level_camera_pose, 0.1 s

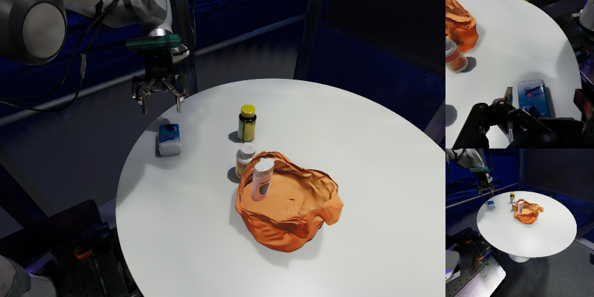R -163 513 619, 7 65 -76, -100 6 -5, 88. Camera 617, 0 72 69, 100 0 0
R459628405507565424400506495088

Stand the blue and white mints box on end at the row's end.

R461634411510557419401500487088
